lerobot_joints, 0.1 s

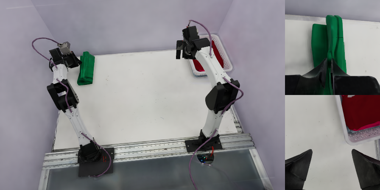R joints 10 109 113 -56 21 14, 467 -270 240, 62 -24 -75, -22 -97 12, 89. L joints 19 141 122 -19 31 -1, 619 429 101, 80 -27 -54, -9 -94 34, 9. Camera -162 47 964, 48 -3 -88, -9 -100 -1
{"right_j1.pos": 10.4, "right_j2.pos": 109.4, "right_j3.pos": 112.8, "right_j4.pos": -55.7, "right_j5.pos": 20.9, "right_j6.pos": 13.7, "right_grip.pos": 100, "left_j1.pos": 18.9, "left_j2.pos": 141.2, "left_j3.pos": 121.6, "left_j4.pos": -19.0, "left_j5.pos": 31.4, "left_j6.pos": -0.9, "left_grip.pos": 10}

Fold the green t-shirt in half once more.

{"right_j1.pos": 10.4, "right_j2.pos": 109.4, "right_j3.pos": 112.8, "right_j4.pos": -55.7, "right_j5.pos": 20.9, "right_j6.pos": 13.7, "right_grip.pos": 100, "left_j1.pos": 20.7, "left_j2.pos": 147.2, "left_j3.pos": 124.6, "left_j4.pos": -17.7, "left_j5.pos": 37.6, "left_j6.pos": -3.6, "left_grip.pos": 0}
